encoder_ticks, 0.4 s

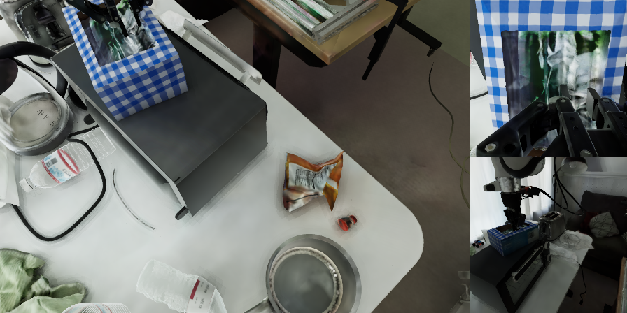R joints 20 12 2 -101 -2 114 -57, 574 233 278, -1 0 -100, -99 16 1, 21. Camera 685 651 610, -26 -36 -89, -79 62 -2
2278,2188,2074,897,2030,3344,1404,21

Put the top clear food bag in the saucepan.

2278,2180,2075,877,2032,3367,1421,22
